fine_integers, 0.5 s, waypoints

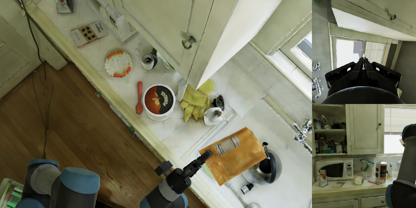R 458 -505 446, 84 -35 42, -34 27 90, 3. Camera 367 -368 1535, 16 7 -98, 41 -91 0
45782,-50453,44594,9463,7182,9377,287

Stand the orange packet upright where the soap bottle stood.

43588,-51425,38794,14410,4927,11228,19
